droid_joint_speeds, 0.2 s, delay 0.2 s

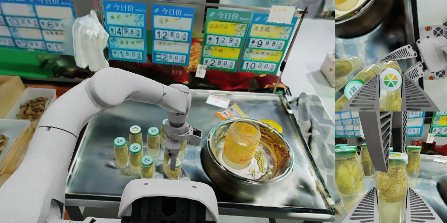R joints -74 -8 -20 -102 0 -5 -2, 517 -15 75, 89 33 -30, 35 -94 0, 71. L joints -59 -4 135 -74 -72 39 -43, 511 -16 162, 0 0 -100, -99 11 0, 52. Camera -142 1 1055, 73 2 -68, 6 -100 3

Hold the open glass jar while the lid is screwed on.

[0.00, 0.00, 0.00, 0.00, 0.00, 0.00, -0.01, 0.49, 0.06, 0.14, -0.07, -0.06, 0.72, -0.50, -0.29, 0.61]
